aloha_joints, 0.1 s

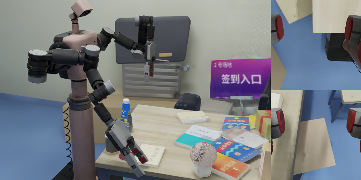R joints -10 121 7 79 -50 -58 107, 576 -421 43, 59 5 -81, 14 -99 4, 106. L joints -148 -73 115 -114 -73 148 -72, 334 424 222, -3 -1 -100, 1 -100 1, 106. Camera 993 -1679 931, -32 88 -34, 94 34 0
[-2.587, -1.269, 2.004, -1.982, -1.281, 2.584, -1.253, 1.00, -0.168, 2.120, 0.131, 1.372, -0.871, -1.005, 1.867, 1.00]

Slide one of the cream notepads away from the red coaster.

[-2.587, -1.269, 2.004, -1.982, -1.281, 2.584, -1.253, 1.00, -0.143, 2.095, 0.193, 1.352, -0.889, -0.975, 1.830, 1.00]
